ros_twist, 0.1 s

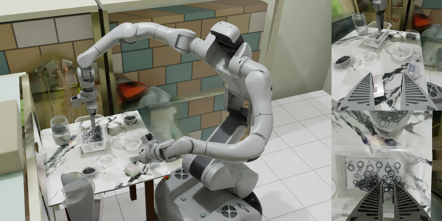R 451 -528 69, -1 0 -100, -39 -92 0, 27. L 434 -126 99, -6 -77 -64, -100 8 0, 79. Base. Camera 1199 959 1276, -54 -62 -56, -75 66 0

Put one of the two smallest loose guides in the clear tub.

right_twist: {linear: {x: 0.002, y: 0.005, z: -0.031}, angular: {x: 0.00, y: 0.00, z: 0.00}}
right_gripper: {position: 0.027}
left_twist: {linear: {x: 0.000, y: 0.000, z: 0.000}, angular: {x: 0.00, y: 0.00, z: 0.00}}
left_gripper: {position: 0.080}
cmd_vel: {linear: {x: 0.000, y: 0.000}, angular: {z: 0.00}}
